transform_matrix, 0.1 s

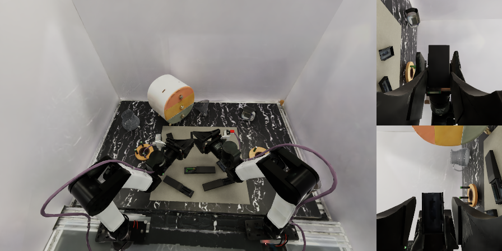R 364 -14 174, 82 57 -1, -1 -1 -100, 56. L 330 16 177, 83 -56 0, -1 -1 100, 33. Camera -81 8 817, 62 2 -78, -1 -100 -3
right matrix: 0.573 -0.010 0.819 0.364 -0.819 -0.008 0.573 -0.014 0.001 -1.000 -0.013 0.174; gripper: 0.056
left matrix: 0.564 -0.008 0.826 0.330 0.826 -0.008 -0.564 0.016 0.012 1.000 0.002 0.177; gripper: 0.033

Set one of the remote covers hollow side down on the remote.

right matrix: 0.573 0.003 0.820 0.364 -0.820 -0.002 0.573 -0.014 0.004 -1.000 0.001 0.179
left matrix: 0.572 -0.005 0.820 0.329 0.820 -0.003 -0.572 0.016 0.005 1.000 0.002 0.177; gripper: 0.018
